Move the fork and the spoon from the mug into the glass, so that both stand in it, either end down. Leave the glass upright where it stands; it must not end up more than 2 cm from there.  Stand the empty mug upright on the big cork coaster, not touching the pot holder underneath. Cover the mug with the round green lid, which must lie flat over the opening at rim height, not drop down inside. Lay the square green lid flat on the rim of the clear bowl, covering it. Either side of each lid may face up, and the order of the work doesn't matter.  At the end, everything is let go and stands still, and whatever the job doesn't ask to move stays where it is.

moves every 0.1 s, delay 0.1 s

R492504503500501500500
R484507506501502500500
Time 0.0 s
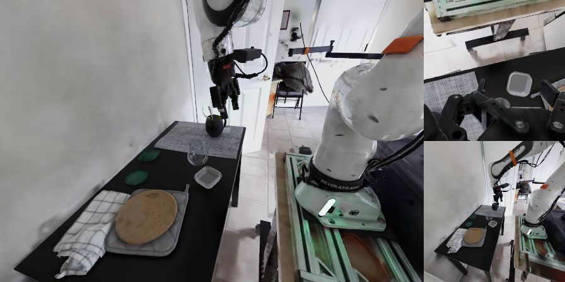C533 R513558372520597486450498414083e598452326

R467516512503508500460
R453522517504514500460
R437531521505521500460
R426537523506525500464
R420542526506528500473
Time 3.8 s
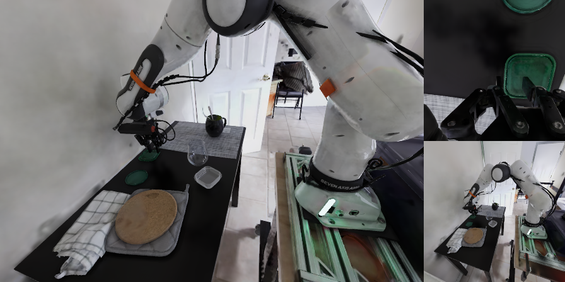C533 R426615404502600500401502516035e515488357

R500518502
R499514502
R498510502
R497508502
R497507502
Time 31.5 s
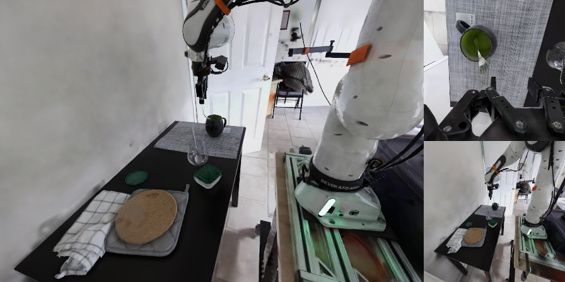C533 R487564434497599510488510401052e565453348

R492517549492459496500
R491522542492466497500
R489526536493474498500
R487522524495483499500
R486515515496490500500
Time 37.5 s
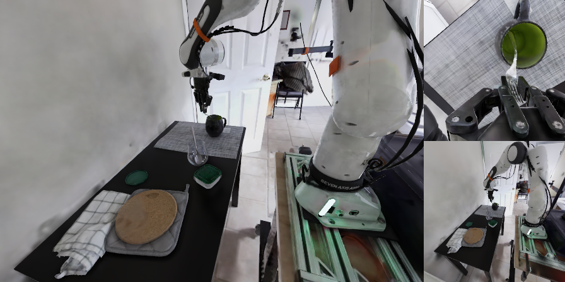C533 R484582449498600500561501421021e549463363

R501434494
R502439493501501497490
R505453483501501496490
R508465474500501496490
R507475455499502498490
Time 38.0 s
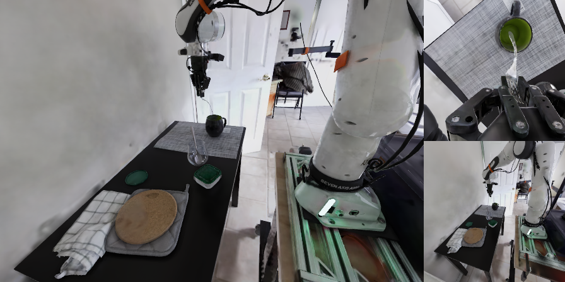C533 R482561446496600499562502422021e556457357

R506480439498502499490
R505484423497502501490
R504484413496502502490
R502486408495502504490
R500488407495502505490
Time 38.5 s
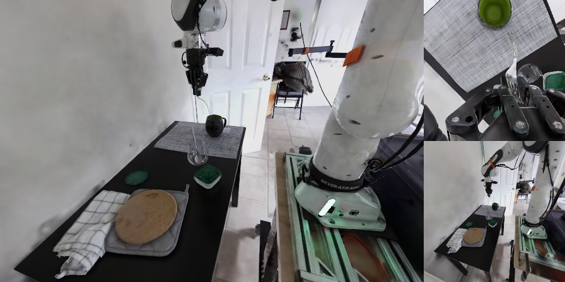C533 R480554425493600495563500422021e564453347

R497492408495503506490
R493495411496503506490
R490500420496503506490
R488503429497503506490
R488505448498504504490
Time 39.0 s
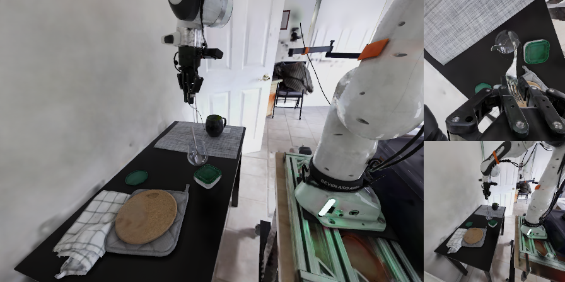C533 R475552393486598488563499423021e576449336

R488507464498504503490
R493505480499504502490
R496503491500503501490
R499501497500503500490
R500499498
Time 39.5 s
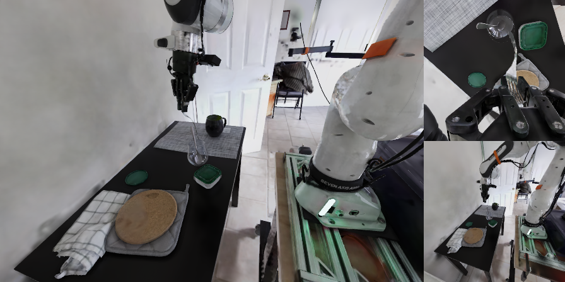C533 R471554382483598486563500422021e579449333

R500499498
R500499498
R500499498
R500499498
hold
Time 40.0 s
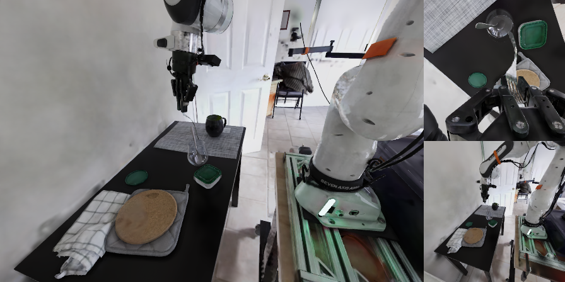C533 R471554381483598486561499421021e579449333

hold
hold
R502500501
hold
hold
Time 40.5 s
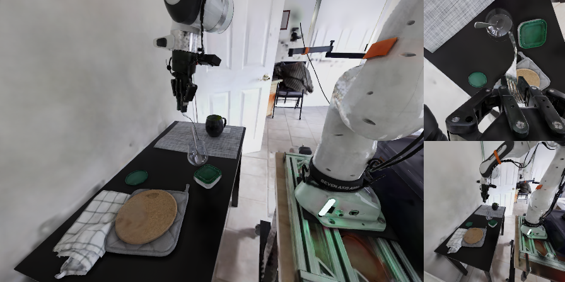C533 R471554381483598486561500421021e579449333

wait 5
R497508505
R493515509
R494531509
R494544508
R496554505
R497557502
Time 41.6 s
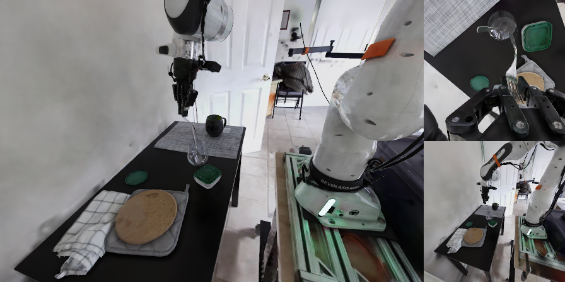C533 R471561383482598488560501420021e576449335

R497549500
R496540500
R495530500
R495525500
R495522500
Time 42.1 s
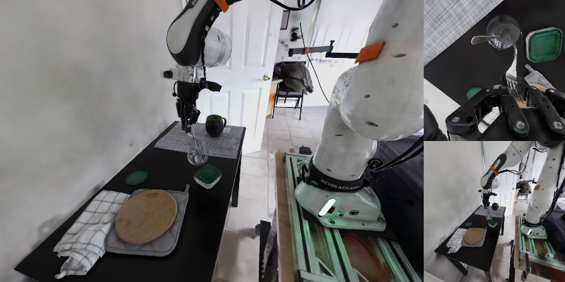C533 R471576383484598488560500420021e568450339

R495522500
R496517500
R496513500
R496508500498499501521
R495505500498499501520
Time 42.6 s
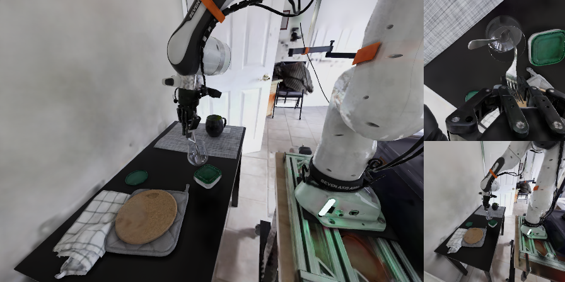C533 R471581383484598488560500420021e565451340

R495504500498499501520
R495504500499499501520
R496504501499499501512
R496503501
R497502501
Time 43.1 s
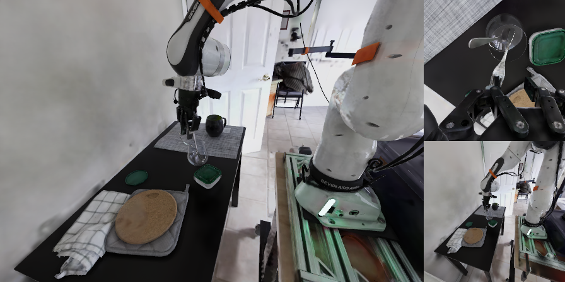C533 R471582383483598487561500421041e565451340

R497500501
R497499501
R498499501
hold
hold
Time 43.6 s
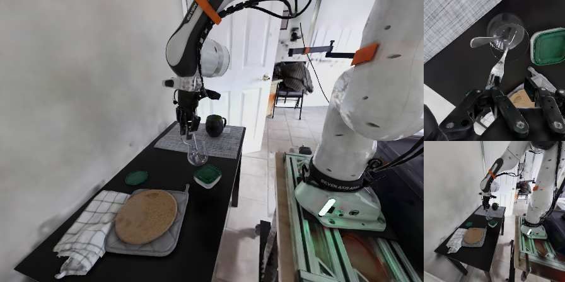C533 R470582383482598487561500421041e564451341

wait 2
R502491500
R503482501
R505469503
R509458503
R515461512500501498500
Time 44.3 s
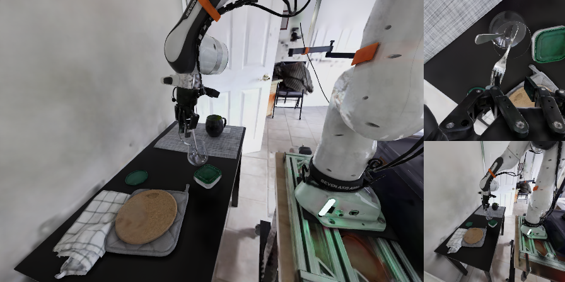C533 R469579384481597486561500421041e565451341

R522469521500502497500
R531483538500506494494
R537494551499508491494
R542503564498510488500
R543509572498511487500
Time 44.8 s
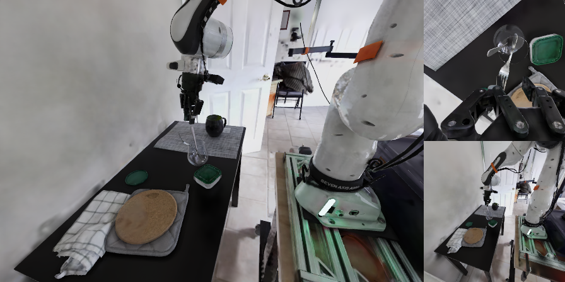C533 R475571394483597485557498418035e569451341

R542516578498512485500
R540520580498512485500
R539523580498512484500
R538524579498512484500
R535524573498511485500
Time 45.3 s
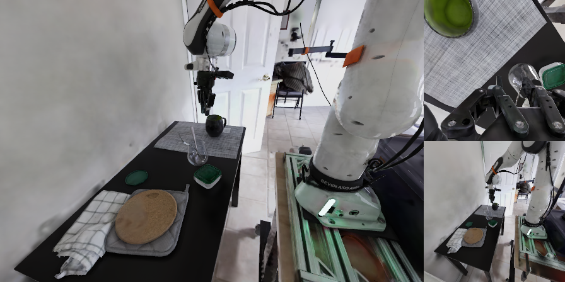C533 R490576422492598484543489411035e562454351

R533524567498511485500
R527521553498509487500
R521518541499507489500
R514511525500504492500
R510504513500503493500
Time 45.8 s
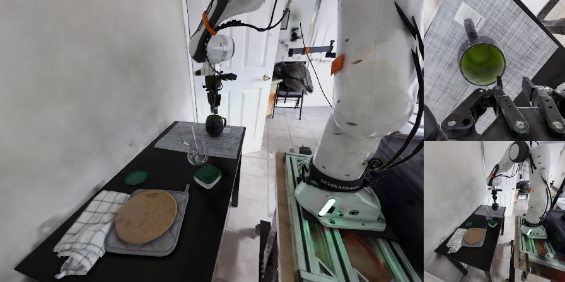C533 R499584442501598482532483407035e552461363

R508499505500502494500
R508496503500502495500
R508496502500502495500
R509497501500502495500
R507498501500501496500
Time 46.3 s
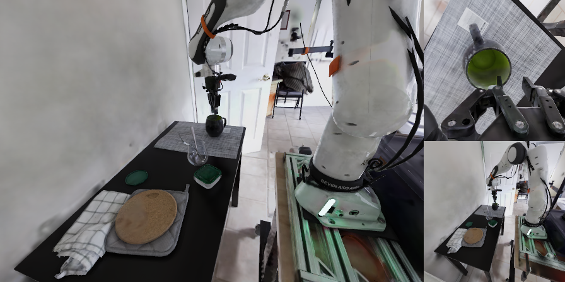C533 R500585444504598482531481407035e550463365

R505499501
R502499500
hold
hold
R498500499
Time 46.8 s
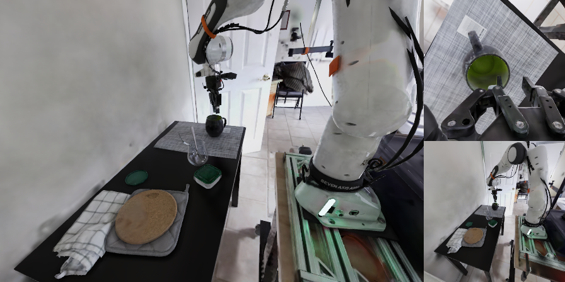C533 R502584445507598482529481406035e550463365

hold
hold
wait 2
R500508499
R501515498
R501526496
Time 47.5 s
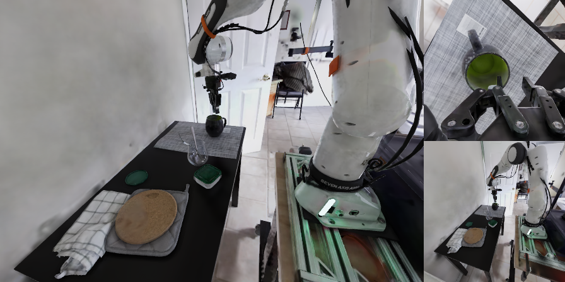C533 R501585445507598481529480406035e550463366

R501535495
R501537495
R501536494
R500530494501501503500
R500524495501501504500
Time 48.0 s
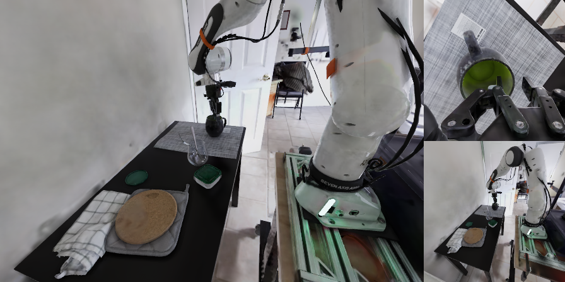C533 R502595443509598481530479407035e547466368

R499515496501501504500
R498508496501501504500
R497504497501501504500
R497503497501501504500
R497503497501501504500
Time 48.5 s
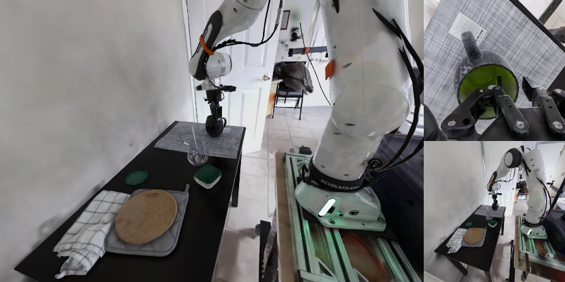C533 R503599443510598481529479407035e545467369

R497503496501501504500
R498502496500500504500
R499500496
R500498497
R501497498
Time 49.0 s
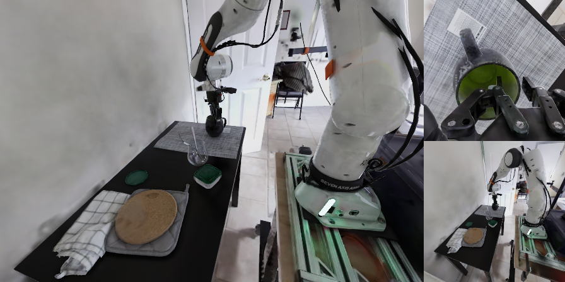C533 R502601442506598482529480406035e546467369

R501496499
R501496499
R501498500
hold
hold
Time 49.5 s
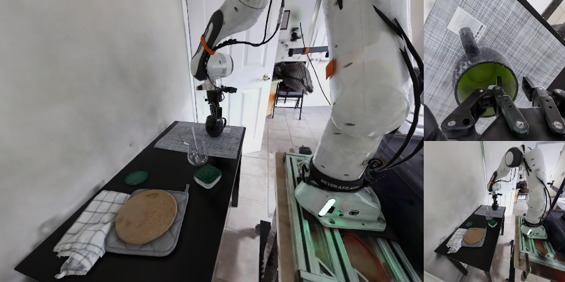C533 R502600442505598482530481406035e546467369

hold
R501501500500500499465
R500500501500500499465
R500500501500500499467
R500500501500500499476
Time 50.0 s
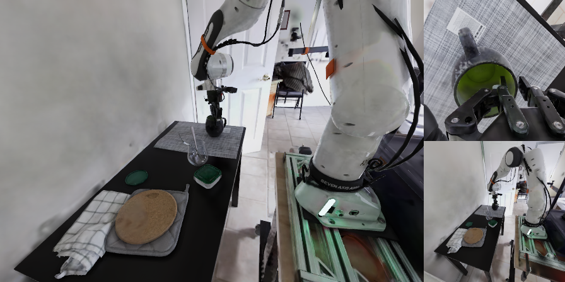C533 R502600442505598482530481406019e546466369

R500500501500500499485
R500500501500500499492
R500500501500500499492
R500500501500500499492
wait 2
R500491501
R500482500
R499467498
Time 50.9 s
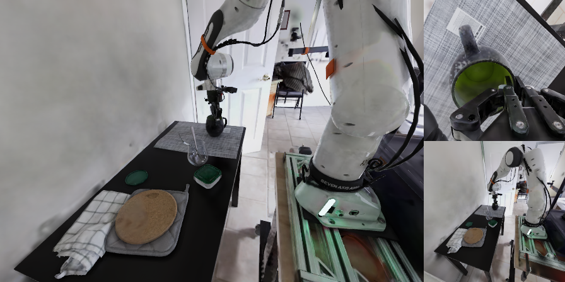C533 R502600442506598481530481407008e547466368

R497453497
R494435489
R491422481
R487416468
R484416457502501501492
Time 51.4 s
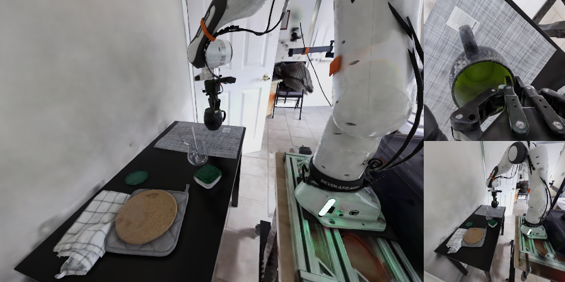C533 R500585439506598480530479407008e551462363

R481423446
R480432437
R479443429501501501492
R478451425
R477460423
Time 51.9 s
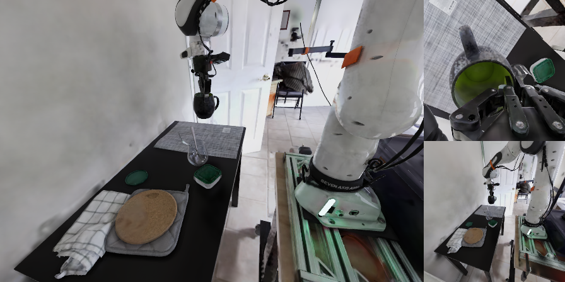C533 R489560419505598480530479407008e562453350

R476465422502501501492
R475472421
R474476420501501502492
R473482419
R471486418500502503492
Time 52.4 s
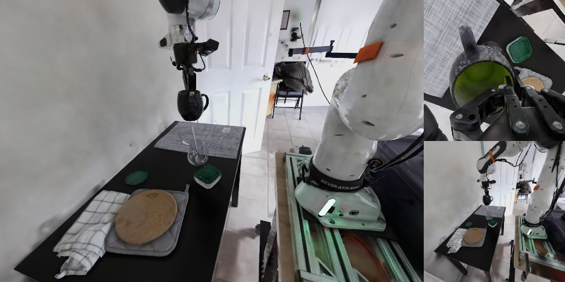C533 R478550390505598481531480407008e570450340

R470492417500502504492
R468497418500502504492
R467504420500502505492
R466509422500503505492
R466516424500503505492
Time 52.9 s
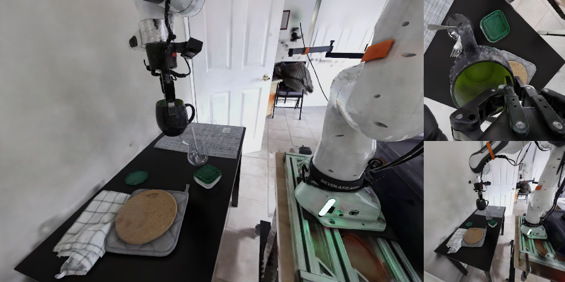C533 R466549359504598480532480408008e571450334

R465522426500503504492
R465533429499503504492
R464541432499503503492
R466552438499503503492
R467559443499503503492
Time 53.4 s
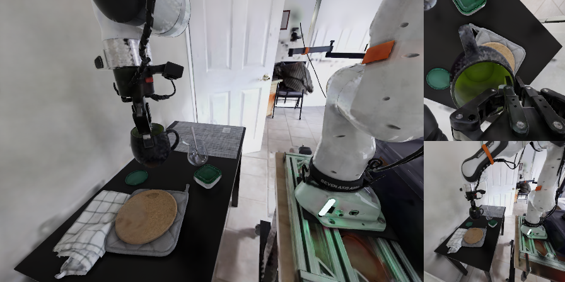C533 R456560332501598481533481407008e565451332

R472563454498503503492
R476563463498503502492
R482554476498503502492
R485545484499502502492
R488534490499502502492
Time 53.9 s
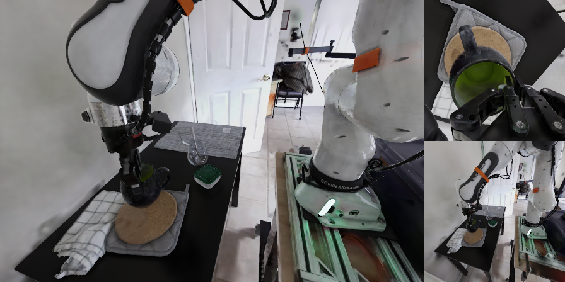C533 R449583317501598480532481407008e549455333

R490526493499502502492
R491514495499502502492
R492505496499502503492
R492499496499502503492
R492495495499501503492
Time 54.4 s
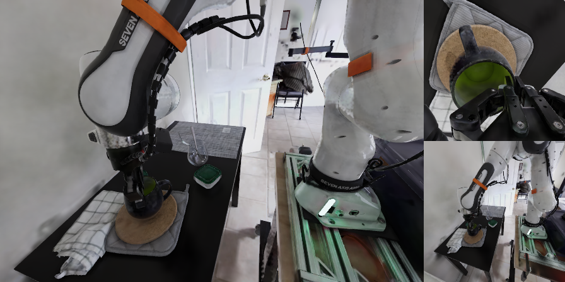C533 R448593316501598480532481407008e542459334

R493495495499501503492
R493495495
R494495496
R497496498
R498497500
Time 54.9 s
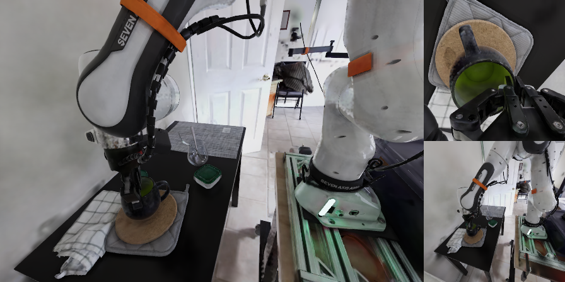C533 R446592315499598480532481407008e542459334

R499497501
R500498501
R500498501
hold
hold
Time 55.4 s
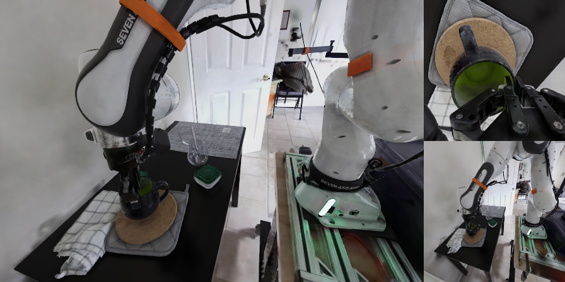C533 R446592315498598479531481407008e542459334

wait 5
R502503500
R502506500
R502509500
R502512500
R502512500
R501511500
R500509500500500500522
R499508500500500500522
R499507500500500500521
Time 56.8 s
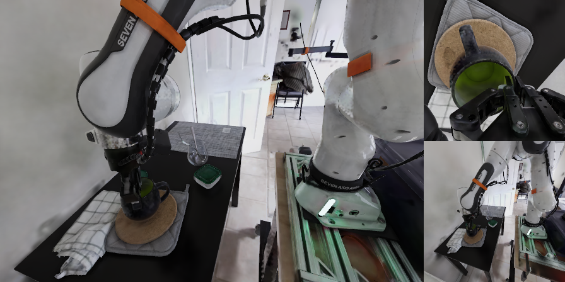C533 R446593315498598479531481407017e542459334

R500507500500500500513
R501507500500500499505
R501506500
R501504500
hold
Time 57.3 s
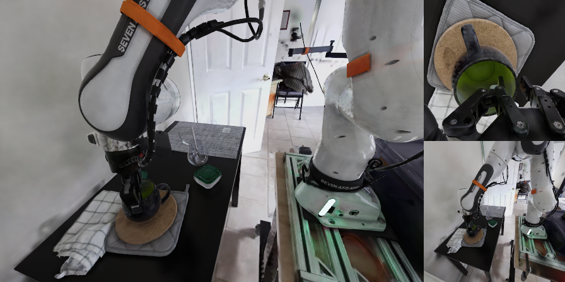C533 R446594315498598479531481407030e541459334

hold
hold
R499498500
hold
hold
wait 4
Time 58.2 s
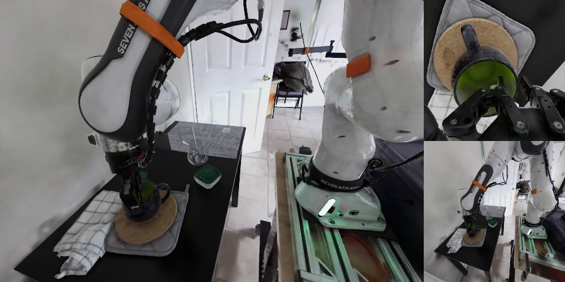C533 R446595315498598479531481407030e541459334

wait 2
R501491502
R501482504
R501466510
R502453515
R498451530502504498500
R494456543503509498500
R485473560505518496500
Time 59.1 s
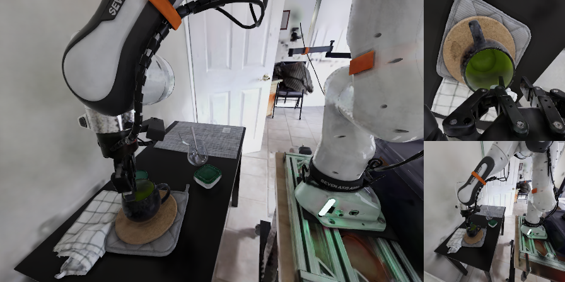C533 R444583318498598479530481406030e545457334

R478490572507526493500
R472508578508531492500
R467522579508534492500
R463536576507534492500
R462544574507534493500
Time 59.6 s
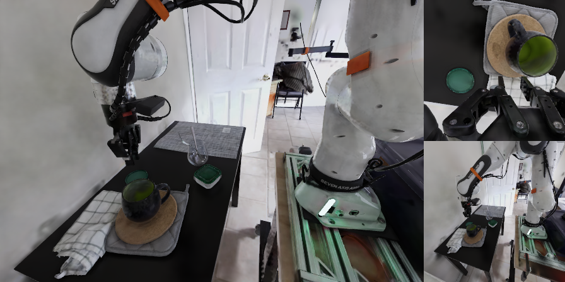C533 R436579344496599488497488401030e543459339

R461552571507534494500
R461557569508533495500
R464559559507529496500
R467560551507525498500
R473553537506518499500
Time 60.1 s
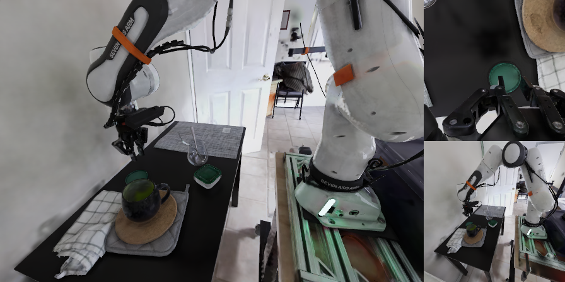C533 R425595369500600495458495409030e527471345

R479545526505512499500
R485529516504507499500
R490516510503504499500
R493507507503502500500
R495503505503502500500
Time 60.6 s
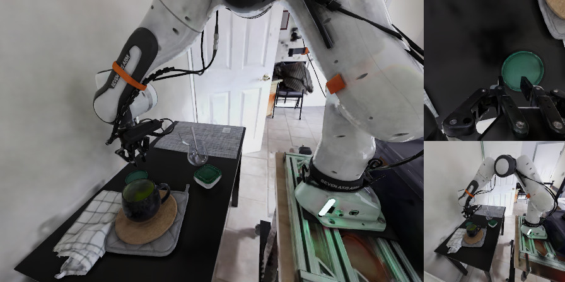C533 R420608376500600498448498415030e518480348

R498503505503502500500
R499504505503501499500
R499505504
R499505503
R499504501
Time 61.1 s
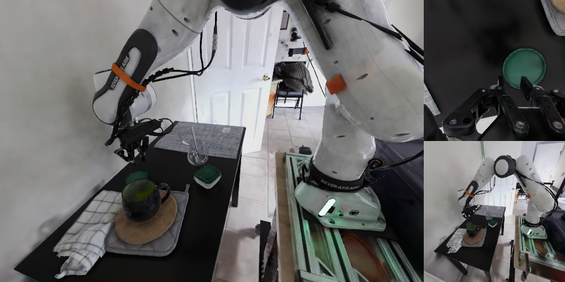C533 R419608377500600500447500415030e517481347

R499502501
hold
hold
hold
hold
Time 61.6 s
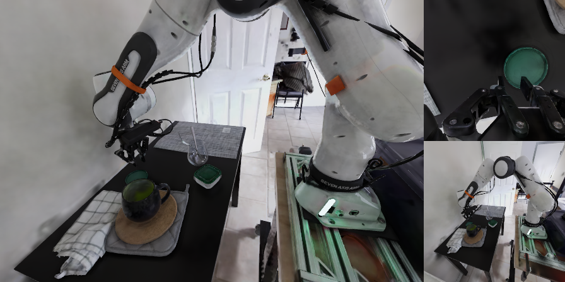C533 R419609377501600500447501415030e516482347

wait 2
R503506500
R506514501
R507521502
R509527503
R509527502
R508525501
R506519500
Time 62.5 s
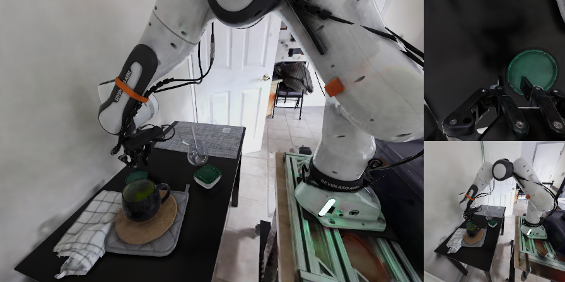C533 R420616378501600501447501415030e515485348

R505514500
R504510500
R503509500
R503506500
R503505500
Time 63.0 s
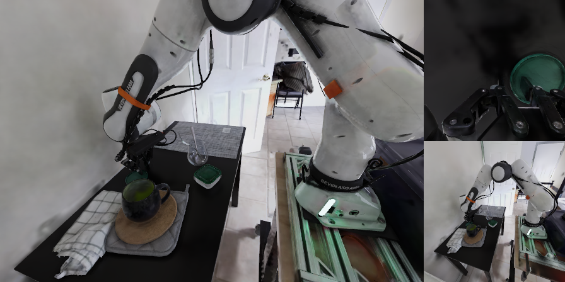C533 R420621378501600501447502415030e513487348

R503505500
R503505500
R503505500
R503505500
R504505499
R504505499
R504504499
R504504499
R504504499
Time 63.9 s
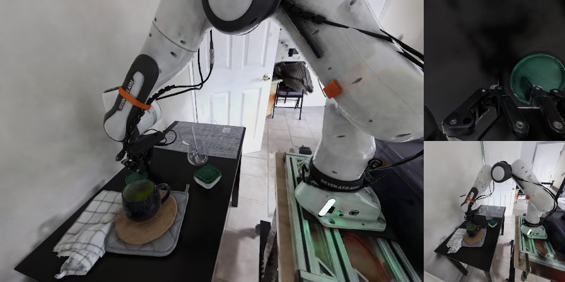C533 R420621378500600501447501415030e513487349

R504504498
R504504498
R504504498499500500470
R504504498499500500470
R505504499499500500472
R507504500499501499481
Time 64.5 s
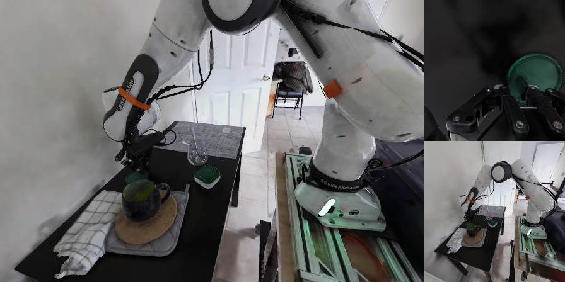C533 R420620378499600501447501415014e513487349

R507505498499500499490
R506505495
R505505495
R505505495
R505505495
R505505495
R505505495
R505505494
R505505495
R505505495
R505505495
R505505495
R505505495
R505505495
R505505495
R505495494
R505485494
R506468493
R508450491
R513427482
